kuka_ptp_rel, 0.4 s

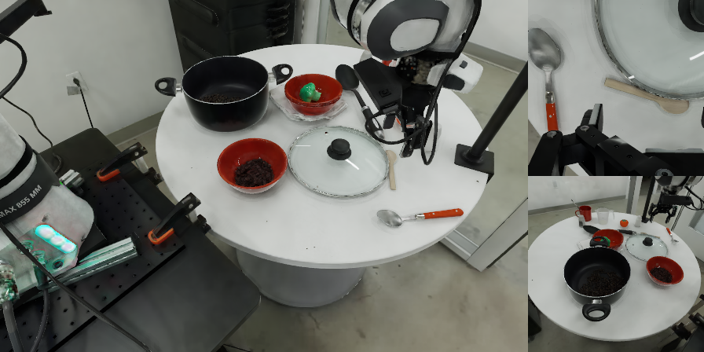R joints -17 47 -10 -95 11 142 6, 610 -296 107, 0 0 -100, 62 79 0, 88. Camera 69 -459 573, 45 48 -75, 70 -71 -4

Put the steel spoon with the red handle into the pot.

PTP_REL {A1 -7.26, A2 3.72, A3 -0.15, A4 6.44, A5 0.46, A6 -2.60, A7 -5.80}
GRIP(87.5)
